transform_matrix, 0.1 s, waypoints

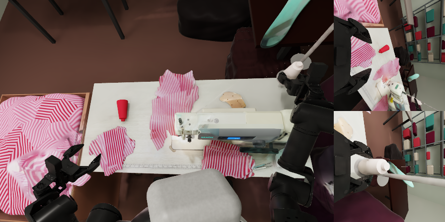R 637 -464 214, 81 -11 -57, -14 -99 0, 61. L 277 436 236, 75 -33 -58, -42 -91 -2, 92. Camera 150 -9 1072, 34 13 -93, 3 -99 -13
right matrix: 0.568 -0.135 0.812 0.637 -0.081 -0.991 -0.108 -0.464 0.819 -0.004 -0.573 0.214; gripper: 0.061
left matrix: 0.518 -0.418 0.746 0.277 -0.261 -0.908 -0.328 0.436 0.815 -0.025 -0.579 0.236; gripper: 0.092

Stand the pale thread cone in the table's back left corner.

right matrix: 0.567 -0.135 0.813 0.635 -0.077 -0.991 -0.111 -0.454 0.820 0.000 -0.572 0.229; gripper: 0.021
left matrix: 0.458 -0.534 0.710 0.305 -0.292 -0.845 -0.447 0.412 0.839 -0.003 -0.544 0.247
